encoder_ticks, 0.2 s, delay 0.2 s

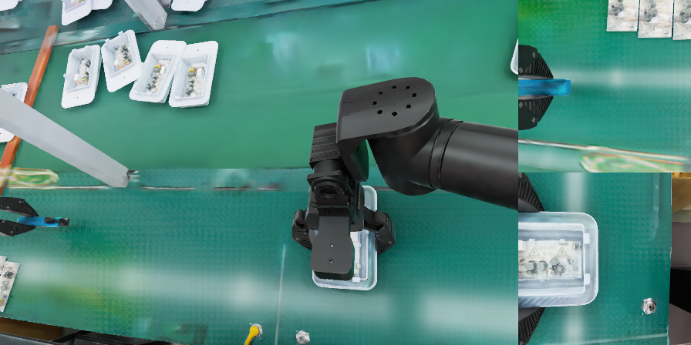R joints -72 -47 97 -107 11 -27 82, 278 -115 14, -24 0 -97, -1 100 0, 101. L joints 55 65 54 -105 172 4 83, 291 557 73, 3 -17 -99, 100 2 2, 20. Camera 156 -204 712, 33 33 -88, 11 -94 -32
1230,1512,3151,825,2171,1744,2980,101,2677,2789,2662,857,4006,2089,2995,20

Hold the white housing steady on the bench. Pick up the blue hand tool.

1239,1511,3138,808,2154,1838,2969,60,2690,2715,2694,771,3949,2140,2959,0
